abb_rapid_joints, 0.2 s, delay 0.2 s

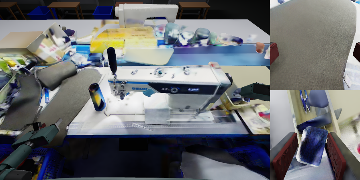R joints 137 -45 56 104 38 -93 -134, 545 -556 146, 47 -13 -87, -25 -97 1, 31. L joints -52 -97 105 -141 22 38 -25, 442 421 51, 87 1 -49, 16 -95 28, 86. Base. Camera 161 2 656, 64 0 -77, 1 -100 0
T_ROB_R: MoveAbsJ [137.4,-45.2,56.1,103.8,38.3,-92.9,-134.1], vmax, fine, tool0;
T_ROB_R: g_MoveTo 31.4;
T_ROB_L: MoveAbsJ [-51.7,-97.5,105.1,-141.0,21.6,37.9,-25.2], vmax, fine, tool0;
T_ROB_L: g_MoveTo 86.0;
Set_base [0.0,0.0,0.0];

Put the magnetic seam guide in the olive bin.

T_ROB_R: MoveAbsJ [154.1,-52.7,51.8,75.0,45.3,-85.4,-157.4], vmax, fine, tool0;
T_ROB_R: g_MoveTo 0.0;
T_ROB_L: g_MoveTo 85.0;
